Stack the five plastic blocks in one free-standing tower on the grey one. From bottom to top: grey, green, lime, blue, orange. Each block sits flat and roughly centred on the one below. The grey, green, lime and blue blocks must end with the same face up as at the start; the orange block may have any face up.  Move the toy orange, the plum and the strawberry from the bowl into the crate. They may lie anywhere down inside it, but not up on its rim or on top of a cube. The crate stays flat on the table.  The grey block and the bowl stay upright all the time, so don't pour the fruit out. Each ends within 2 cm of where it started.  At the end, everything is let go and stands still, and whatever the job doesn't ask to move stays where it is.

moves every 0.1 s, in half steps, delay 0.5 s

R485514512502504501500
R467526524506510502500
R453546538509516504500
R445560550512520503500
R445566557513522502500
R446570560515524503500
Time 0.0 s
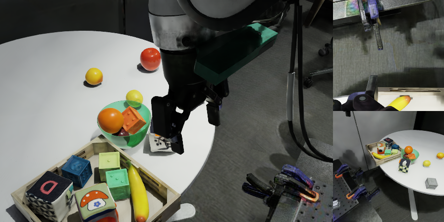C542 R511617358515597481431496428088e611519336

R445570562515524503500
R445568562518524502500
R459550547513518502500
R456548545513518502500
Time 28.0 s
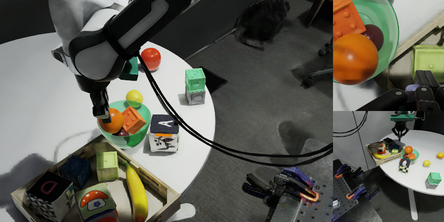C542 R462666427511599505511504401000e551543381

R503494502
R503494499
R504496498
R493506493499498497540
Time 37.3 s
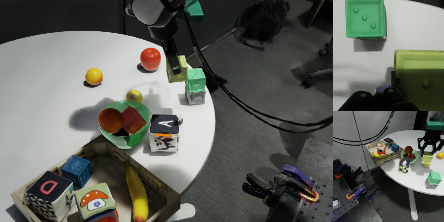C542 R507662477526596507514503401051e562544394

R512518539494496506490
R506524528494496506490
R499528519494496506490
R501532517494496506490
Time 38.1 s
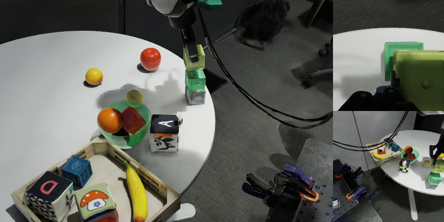C542 R518665491526596507515503401051e565548400

R498522513494496506490
R498522513496496507490
R496518509496496507490
R494514506496496507490
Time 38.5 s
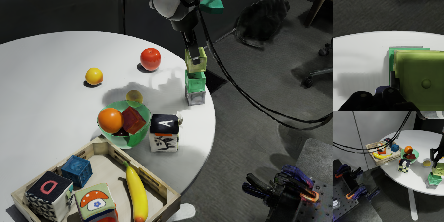C542 R520668493526596506515502401051e565550401

R493510503495496504490
R492508502495496504490
R492506502495496504490
R492506502495496504490
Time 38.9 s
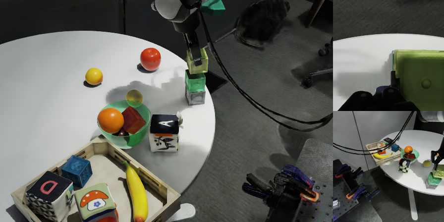C542 R521670495526596506515502401051e565551402

R492506502495498504490
R493506500495498504490
R496504499
R497502498
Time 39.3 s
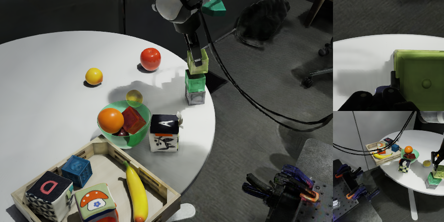C542 R521670495526596506516502401051e565551403

R498500496
R499498494
R499498494
R501498496
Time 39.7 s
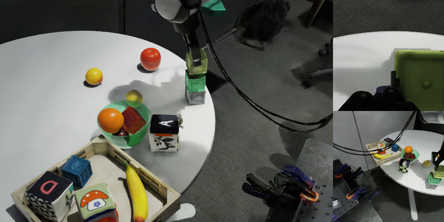C542 R520671495524597505517501401051e565552403

R502498497
R504498498
R504498498
hold
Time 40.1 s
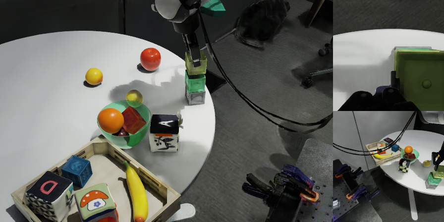C542 R520672495524597505517501402051e565552404

hold
hold
hold
hold
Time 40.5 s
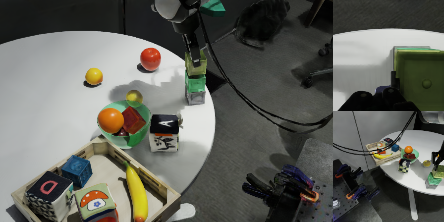C542 R520672495524597504517500401051e565552404

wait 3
R500502500
R499508502
R502514501
R503518499
R503518499
R503518499
R502516501
R501514503
R501512503
R501512503
R501512503502502501533
R499510504502502501533
R499506504503502502533
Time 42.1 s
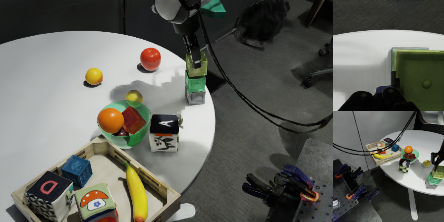C542 R520672494524597504517499401051e565553404

R498502503502502501525
R499500502503500499516
R500498500501500498506
hold
hold
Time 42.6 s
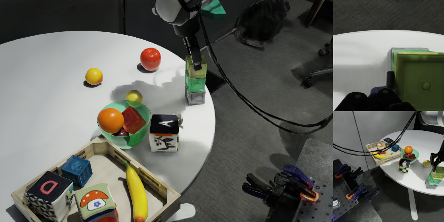C542 R521674495524597504517500401068e565553404

hold
hold
hold
hold
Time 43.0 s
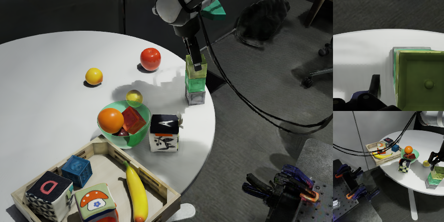C542 R520674495523597504517500401084e565553404

hold
R502482494
R502466487
R489438481501506503500
R479416474501510503500
R461420455498516506484
R444434436497518508484
R435454425496518509486
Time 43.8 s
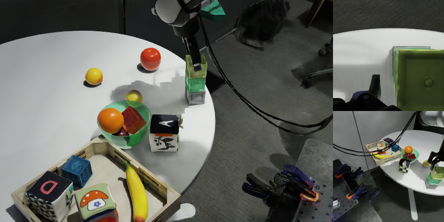C542 R520674495524597504517500401084e565552404

R432476418496518509500
R430490417494516508500
R432498418494514508500
R433504420494514508500
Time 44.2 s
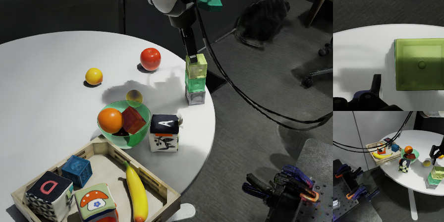C542 R515664493522597506511503401070e564549400

R435506418494514508500
R435506418496514509500
R453502440497510508500
R453502440497512508500
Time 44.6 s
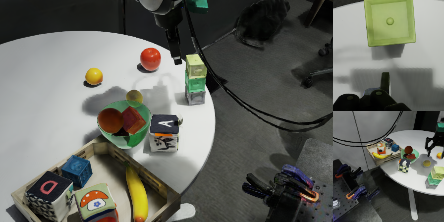C542 R504662483520598505504504400067e562546397

R451502436498512511500
R442506428498514511500
R456502440497510508500
R453502437497510508500
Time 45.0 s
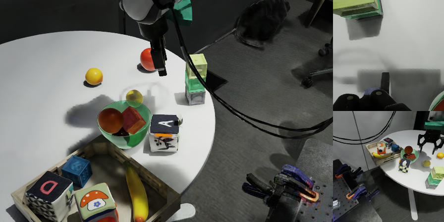C542 R494664472518598503498503400067e559546394

R450502435498512511500
R442506428498514511500
R457502442496512509500
R455502438497512508500
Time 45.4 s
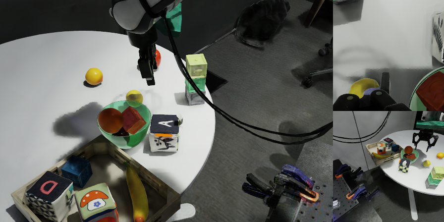C542 R487666464516599503493504400067e557546392

R450504435496512509500
R441506427498514511500
R454504443497510508500
R451506441497510508500
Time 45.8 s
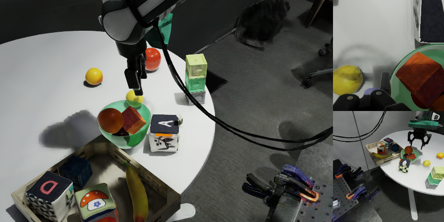C542 R479668456514599502488504401067e554546389

R447508438496512509500
R438514430496514509500
R452512446496510507500
R447516443496510507500
